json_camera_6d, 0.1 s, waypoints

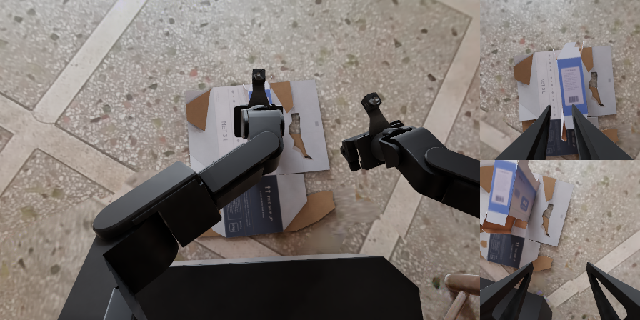R 267 -34 763, -15 -8 98, 93 -34 12, 83. L 35 -99 809, -5 -21 98, 100 -2 4, 33. Camera 950, 4 -24 -97
{"right": {"position": [0.267, -0.034, 0.763], "rotation": [-0.327, -0.936, -0.131, 0.932, -0.342, 0.115], "gripper": 0.083}, "left": {"position": [0.035, -0.099, 0.809], "rotation": [-0.013, -0.977, -0.212, 0.999, -0.023, 0.045], "gripper": 0.033}}

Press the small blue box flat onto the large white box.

{"right": {"position": [0.261, -0.038, 0.759], "rotation": [-0.343, -0.928, -0.143, 0.925, -0.360, 0.120], "gripper": 0.083}, "left": {"position": [0.044, -0.098, 0.824], "rotation": [-0.023, -0.980, -0.199, 0.998, -0.034, 0.049], "gripper": 0.034}}
